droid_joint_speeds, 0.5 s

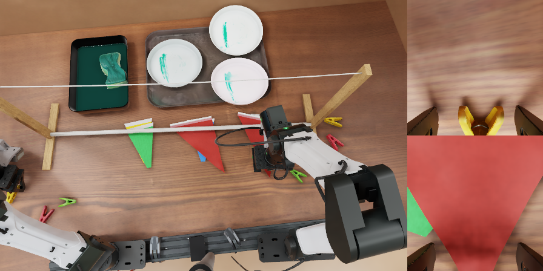R joints 11 93 42 -39 0 10, 233 -206 13, 1 0 -100, 0 -100 0, 59. L joints 50 122 82 -57 -13 57, 198 547 15, -25 3 -97, -13 -99 0, 59. Camera 50 -6 853, 32 -2 -95, -5 -100 0

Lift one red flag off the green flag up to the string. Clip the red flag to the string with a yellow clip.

[0.00, 0.00, 0.00, 0.00, 0.00, 0.00, 0.38, -0.01, 0.04, -0.02, 0.04, -0.04, -0.01, 0.38]
